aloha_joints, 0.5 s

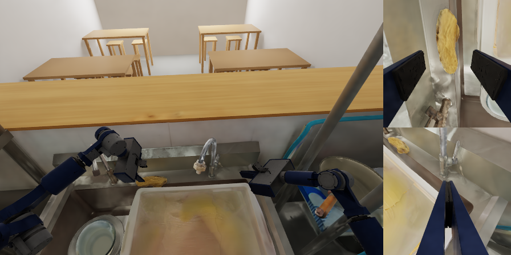R joints -83 67 81 -103 52 65 -35, 567 -190 397, 52 54 -66, 72 -70 0, 0. L joints -121 -81 132 -83 -26 86 50, 598 247 356, 22 -16 -96, -98 -1 -22, 60. Torso joints 646. Base. Camera 114 -2 1032, 76 4 -65, 3 -100 -2
[-2.116, -1.422, 2.308, -1.449, -0.448, 1.494, 0.872, 0.70, -1.443, 1.168, 1.422, -1.803, 0.899, 1.126, -0.608, 0.00, 0.646, 0.000, 0.000, 0.000]

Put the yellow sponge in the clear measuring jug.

[-2.106, -1.493, 2.320, -1.231, -0.387, 1.320, 0.882, 0.70, -1.443, 1.168, 1.422, -1.803, 0.899, 1.126, -0.608, 0.00, 0.646, 0.000, 0.000, 0.001]
